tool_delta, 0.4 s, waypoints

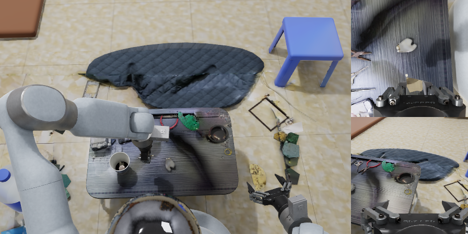R 299 1092 348, -23 59 77, 96 0 29, 102. L -98 1164 449, 3 100 0, -4 1 -100, 31. Camera 1542, 0 88 47, 100 0 0

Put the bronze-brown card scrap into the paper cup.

L398502501500503499495
